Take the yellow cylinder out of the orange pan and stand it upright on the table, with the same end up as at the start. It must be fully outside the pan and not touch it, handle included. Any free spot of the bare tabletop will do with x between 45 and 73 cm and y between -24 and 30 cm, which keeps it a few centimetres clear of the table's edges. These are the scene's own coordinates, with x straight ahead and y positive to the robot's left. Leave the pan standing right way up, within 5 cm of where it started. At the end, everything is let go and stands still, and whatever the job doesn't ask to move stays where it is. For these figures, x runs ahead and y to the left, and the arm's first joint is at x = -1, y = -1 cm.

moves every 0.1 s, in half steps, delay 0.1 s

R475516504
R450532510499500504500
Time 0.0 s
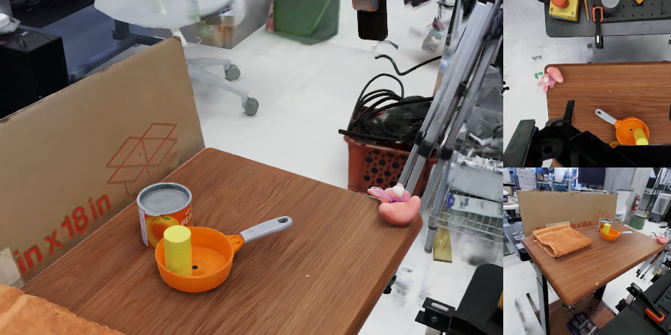C533 R531548376516599503447511416088e612458301

R450530510
R434538513
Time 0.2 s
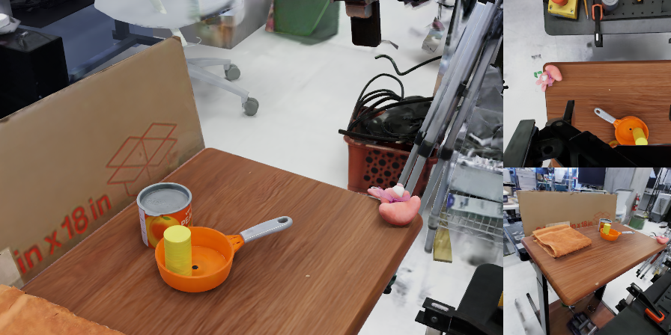C533 R527552377515599503448511416088e609458302

R421540515498502506500
R407546517499502508500
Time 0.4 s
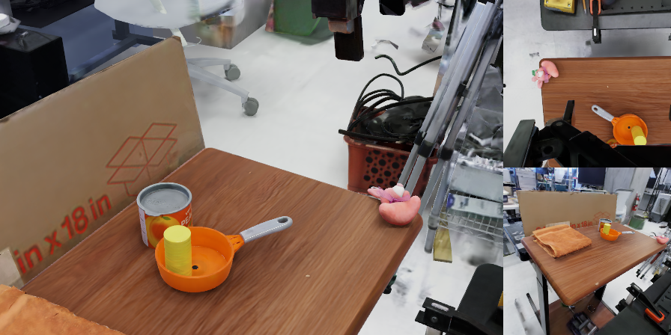C533 R523555378514599503448510415088e606458305

R423536514498502506500
R423540516498502506500
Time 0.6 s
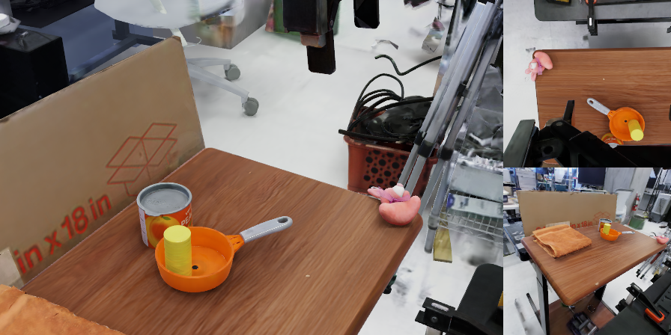C533 R519557378513599503448510415088e603458307

R420542517497504508500
R411548518497504508500
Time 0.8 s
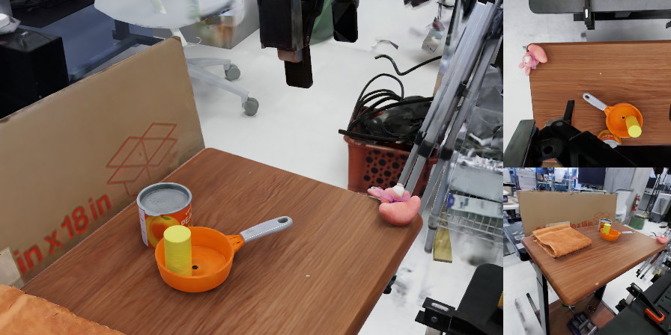C533 R515560379512599503448509415088e599459309

R427538515497504508500
R425542514498502506500
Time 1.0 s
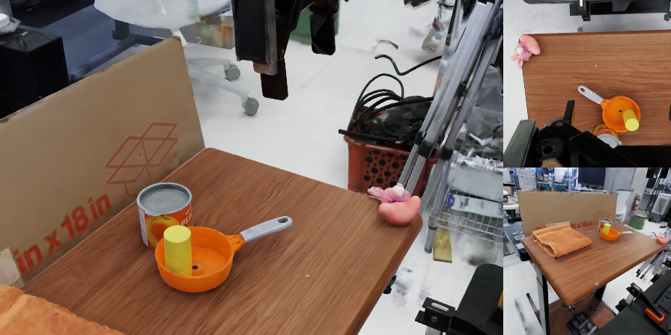C533 R510564380511599502447508415088e595460312

R421548515497502508500
R414554517499502508500
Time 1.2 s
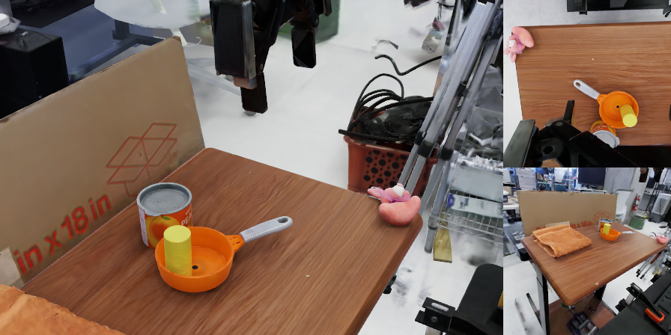C533 R506567381510599502448507415088e592461314

R430544514498502506500
R430550514498504506500
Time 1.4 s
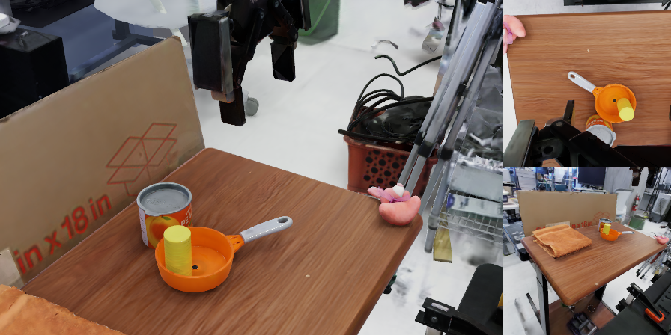C533 R500573382509600502448506415088e587463318

R428554513497504508500
R421562515497504509500
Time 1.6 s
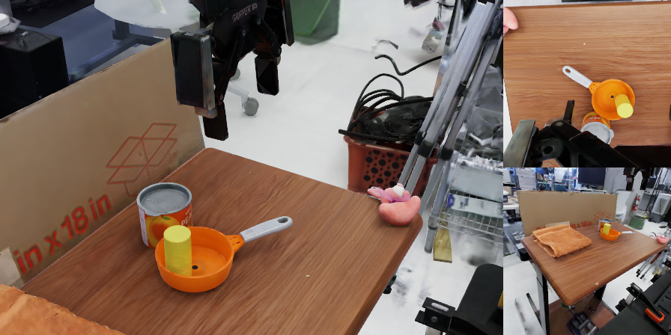C533 R496576383507600502447505415088e583464320

R435550511497502508500
R437556512497502508500
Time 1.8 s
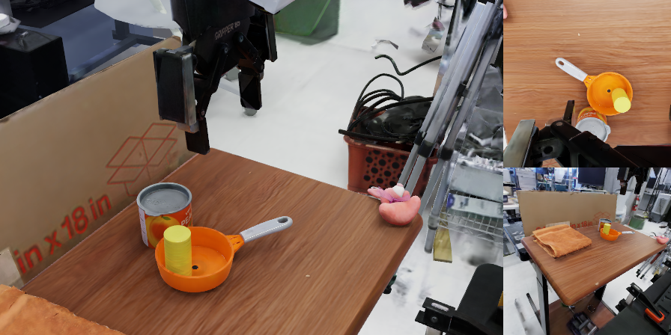C533 R493580383506600501447504415088e581466322

R437562512497502508500
R437568512499502508500
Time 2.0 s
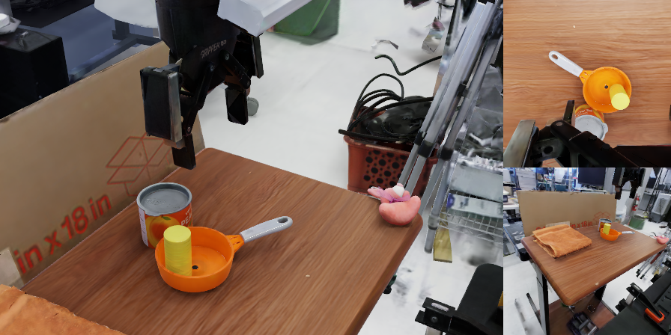C533 R490584384505600501448504415088e577468324

R445558511498502506500
R455556508498504506500
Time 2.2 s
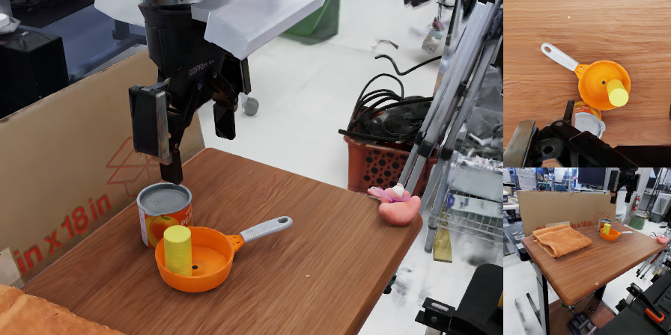C533 R487591385504600501448503415088e573470326

R462548506498504506500
R466542505500504506500
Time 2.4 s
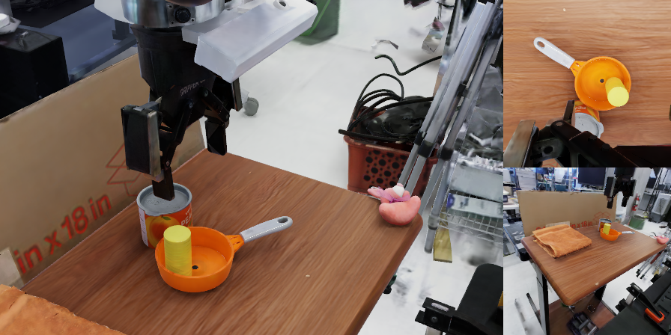C533 R485595385504600500448502415088e571472328

R472536503500504506500
R474530502498502506500
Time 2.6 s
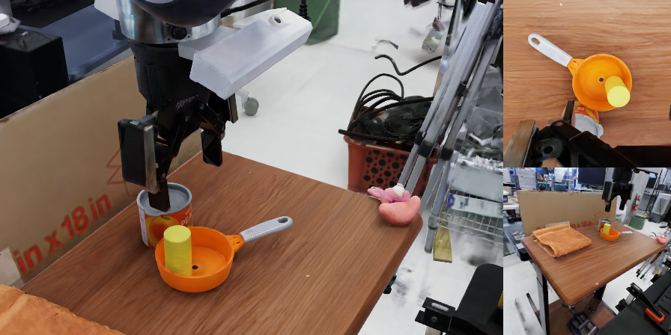C533 R484597385503600501447502415088e570473328

R476524502498502506500
R478520503498502506500
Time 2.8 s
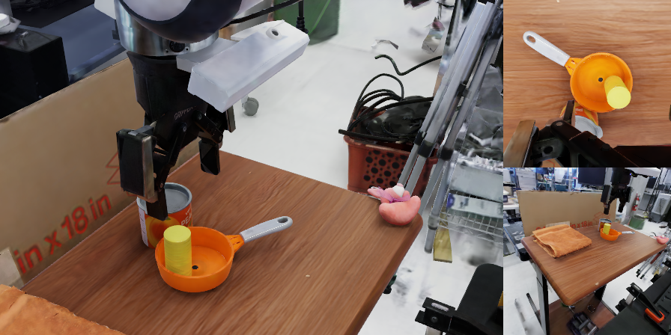C533 R484599385503600500447502415088e569474329

R480518504
R480518502
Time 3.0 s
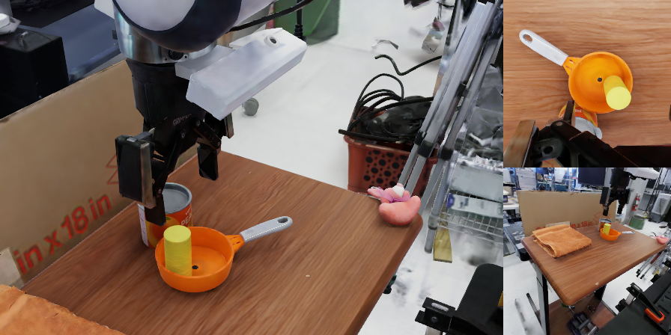C533 R483601385502600500447501415088e568475330

R480518502
R480512502
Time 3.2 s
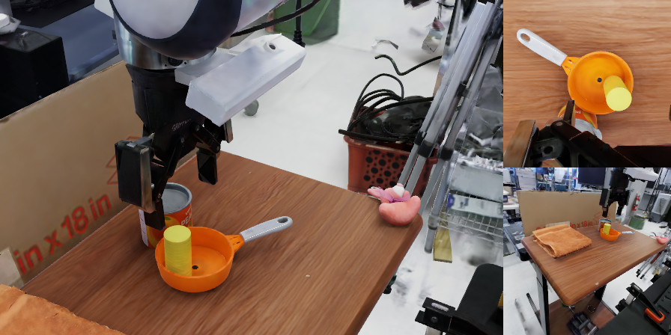C533 R483602385502600500447501415088e568475330

R482508502
R482502502
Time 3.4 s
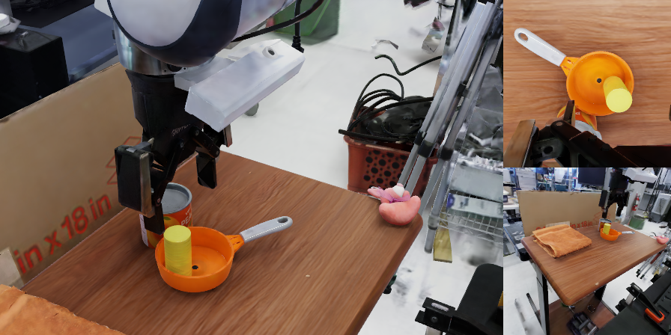C533 R483603385502600500447501415088e567476330

R484500503
R484498503
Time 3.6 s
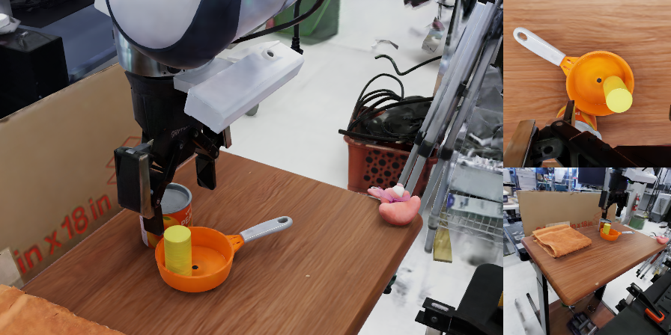C533 R483603385502600500447501415088e567476330

R485498501
R487500502
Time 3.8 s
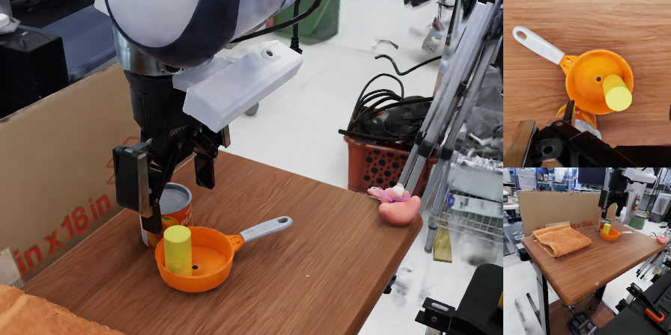C533 R482603385501600500447501415088e567476331

R491502501
R496502501
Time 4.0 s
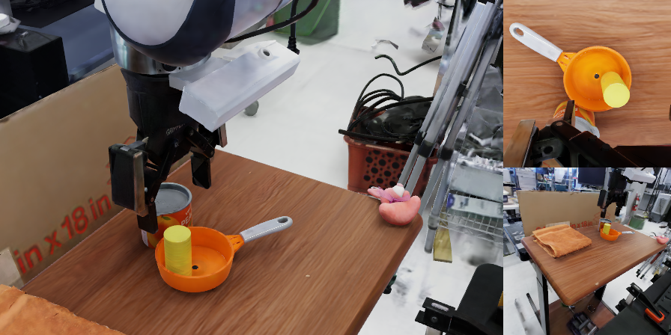C533 R481603385501600500446500416088e567476331

hold
hold
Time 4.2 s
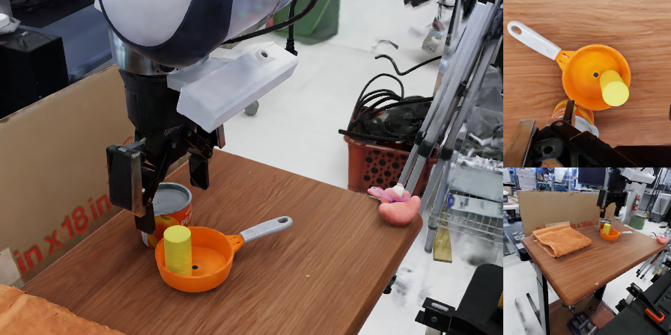C533 R481603386500600500446500416088e567476331

hold
hold
R502518501500500500482
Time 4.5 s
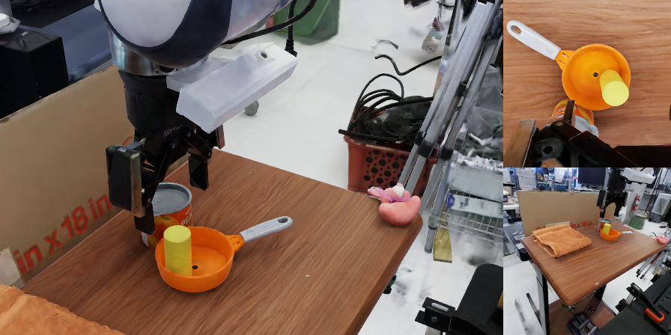C533 R481603386500600500446500416088e567476331

R502534501500500500482
R502546501500500500486
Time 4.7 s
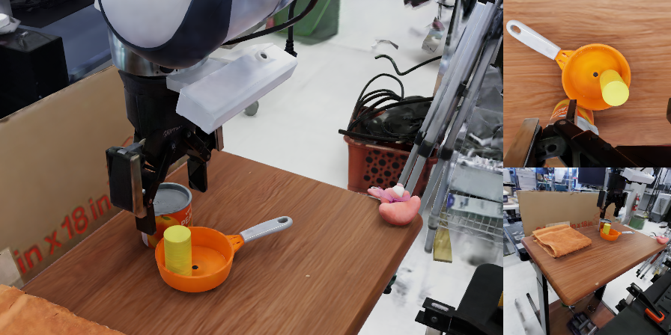C533 R480604386500600500446500416074e566477331

R503540499
R504536499500500500483
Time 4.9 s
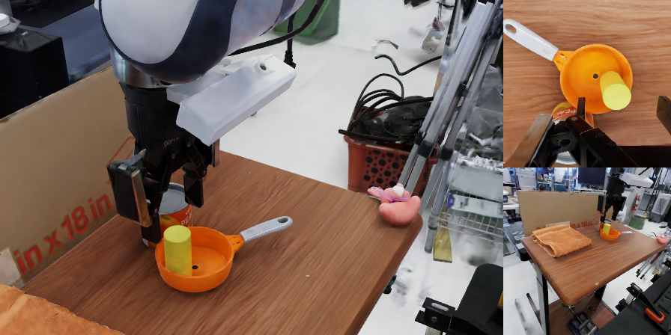C533 R480609386500600500446500416068e564479332

R504528501500500500483
R504524501500500500486
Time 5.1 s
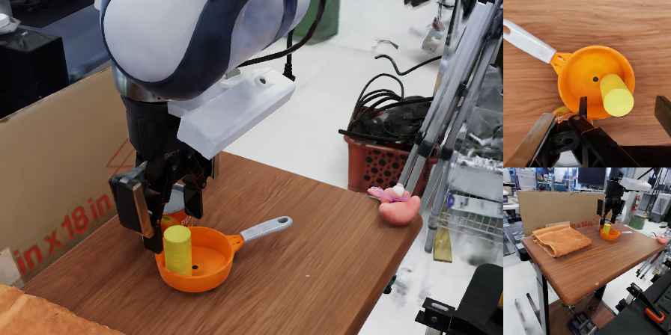C533 R480611386500600499446500416055e564479333

R504522501
R504520501
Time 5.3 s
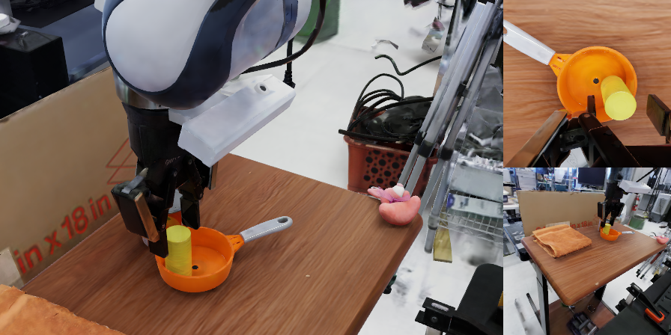C533 R480612386500600499446500416052e563480333

R502520501
R502520501
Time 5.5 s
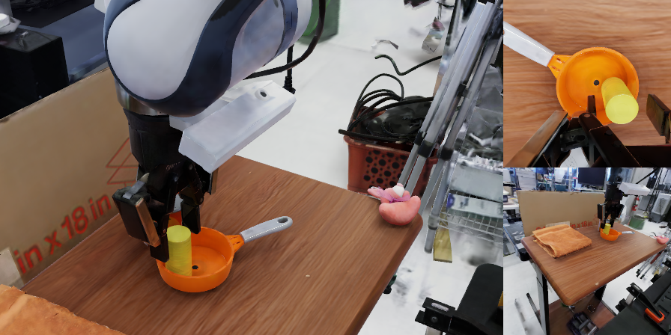C533 R480613386500600499446500416052e563481334

R502516501
R502510501
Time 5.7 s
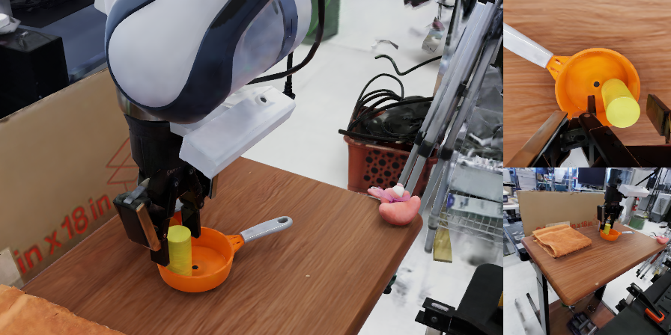C533 R480615385500600499446499416052e562481334

R502506501
hold
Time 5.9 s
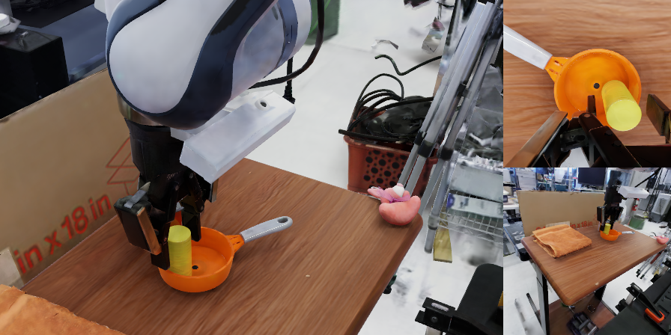C533 R480615385500600499446499416052e562481334

hold
hold
R502500501502500501460
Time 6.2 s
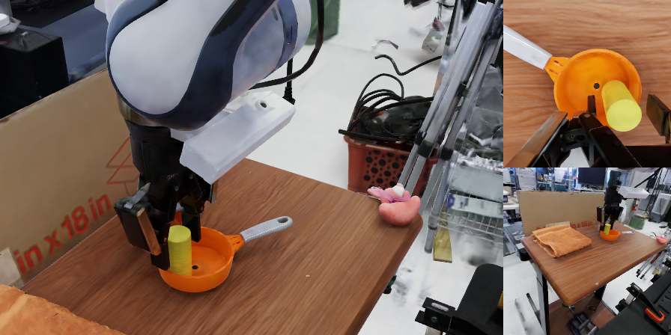C533 R480615385500600499446499416052e562481334

R502500501502500501460
R504500501500500500460
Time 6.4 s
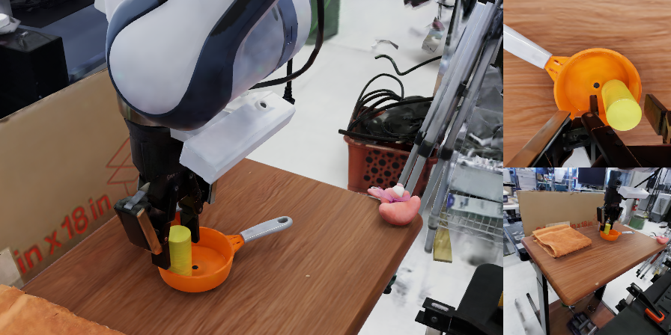C533 R480615386500600500446499416039e562481334

R504502499501500498461
R504502499501500498470
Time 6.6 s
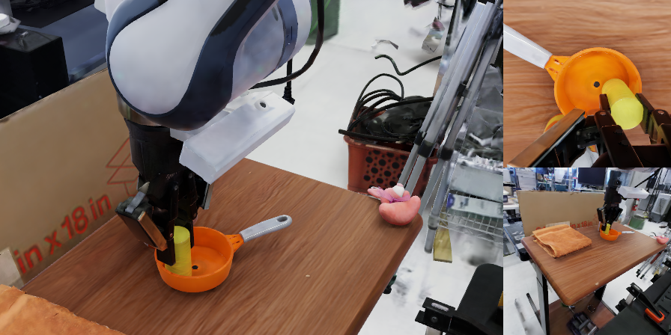C533 R480615386500600500446499416029e562482334

R504500499501500498470
R504500499501500498470
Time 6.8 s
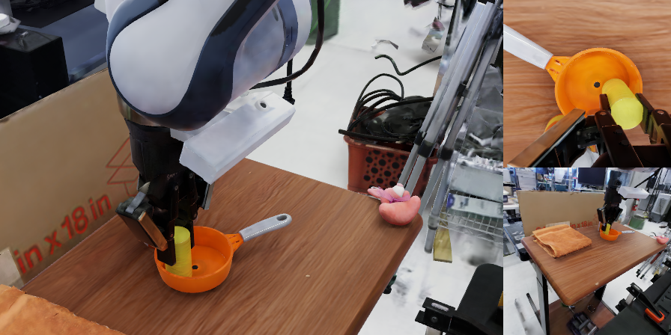C533 R480615386500600500446499416029e562482334

R504500499
R504500499
R504500499
R504500499
R504472499
R504446499
R505422491
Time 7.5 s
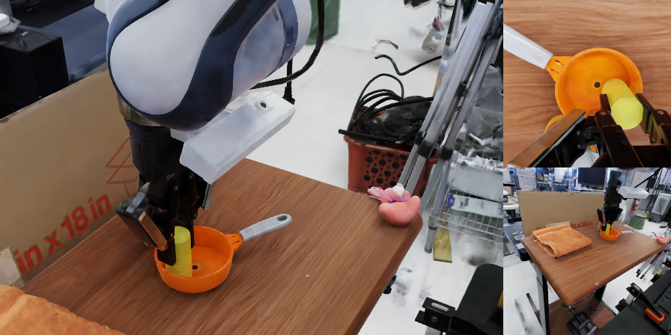C533 R480615386500600500446500416029e562481334

R508402482
R508418482
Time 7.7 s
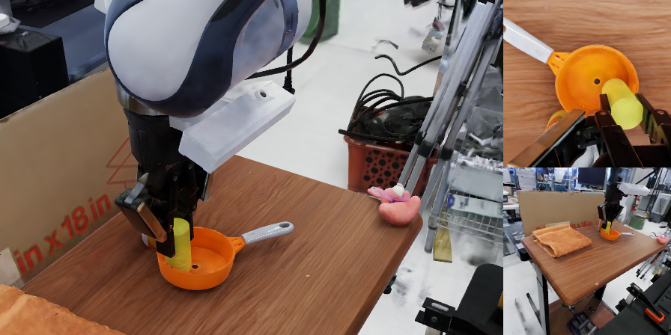C533 R480608386500600500447500416029e565478332

R508442482
R510468482
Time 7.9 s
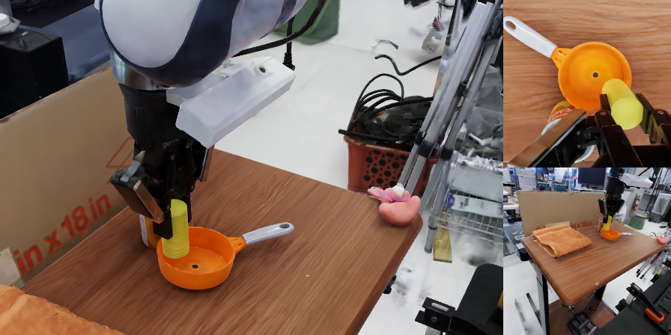C533 R480604386499600500447500415029e566477331

R510484484
R509490486
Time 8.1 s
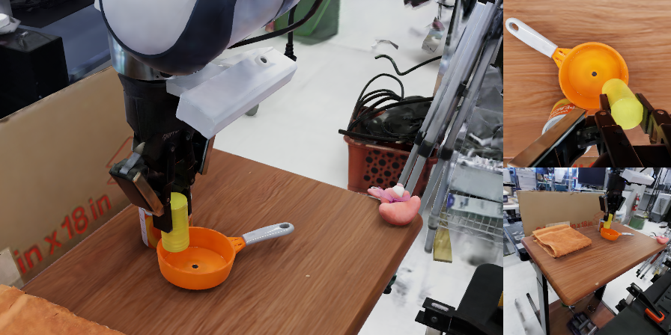C533 R480604385500600500447500415029e566476331

R506488487
R505486491
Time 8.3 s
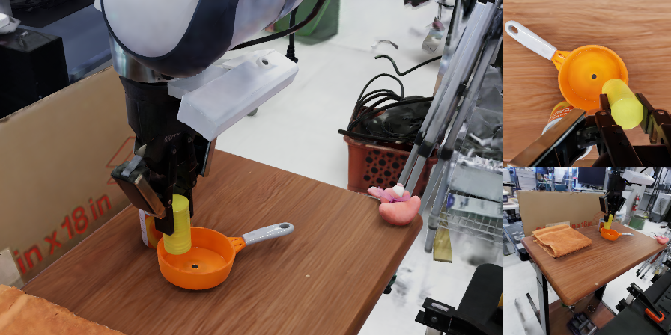C533 R481604384500600500446500416029e567476331

R503486492
R503490497
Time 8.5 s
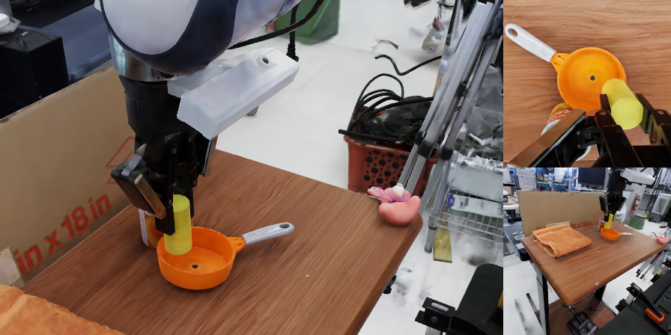C533 R481603384500600500446500416029e567476330

R503496499
hold
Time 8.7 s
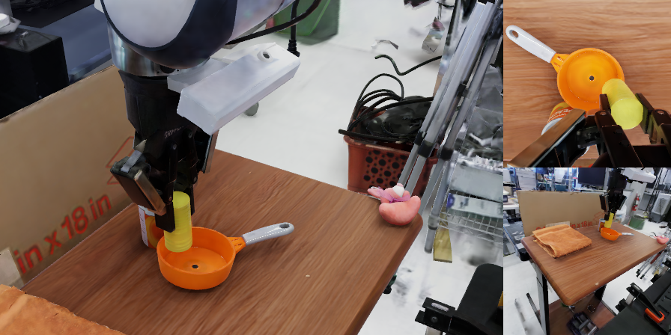C533 R481602384500600500446500416029e567475330

R499504502
R499504502
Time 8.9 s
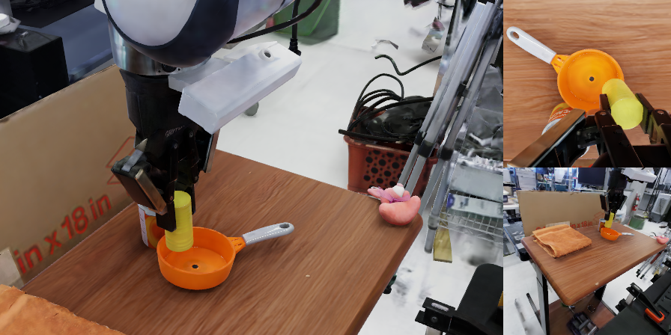C533 R481602383501600500446500416029e568475330

R497502503
R497502503
R497502503
R497502503
R497502503
R497502503
R501502479
R507502456
R512504428
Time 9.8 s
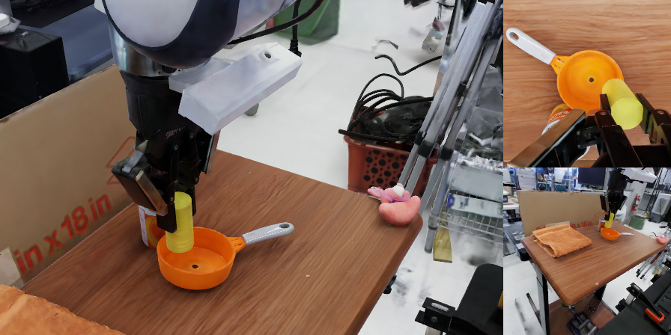C533 R482603381501600499446500416029e568475329

R517504408
R519516409
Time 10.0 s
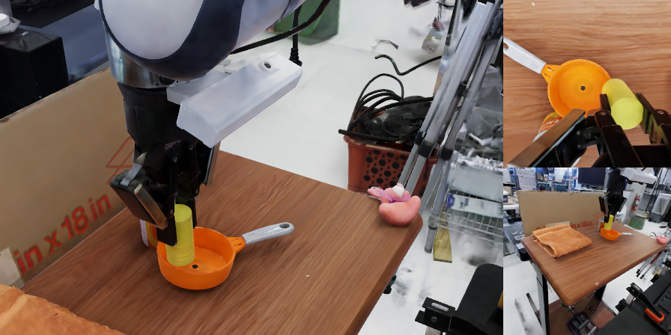C533 R482604376502600498446500416029e568474328

R521524422
R519526445502500505490
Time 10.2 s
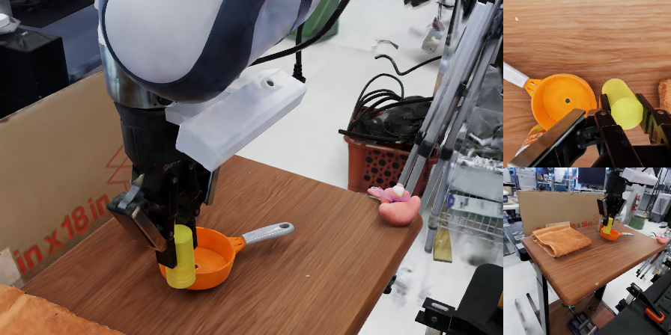C533 R483606368502600498446500416029e569473325

R515532469502500505490
R509532486502500505490
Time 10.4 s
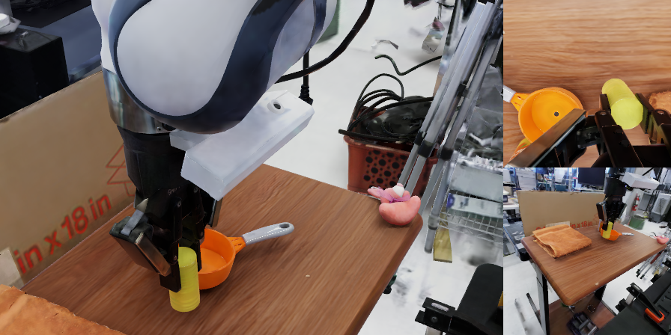C533 R484608365502600498446500416029e569473325

R505530493
R499530497
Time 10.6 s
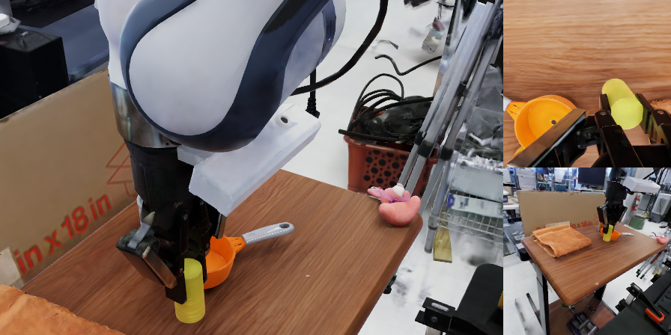C533 R486610365502600499446500416029e568473325

R494530498
R494530500
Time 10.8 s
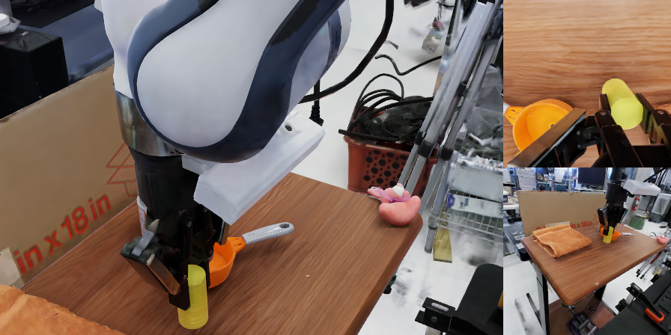C533 R486612364502600499446500416029e568473325

R492528499
R491528501
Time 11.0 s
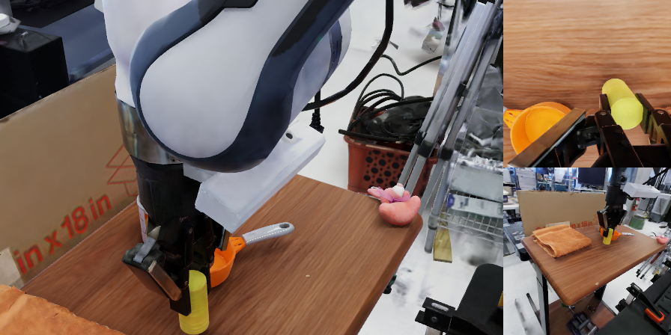C533 R486613364502600499446500416029e567474325

R491526501
R491522501
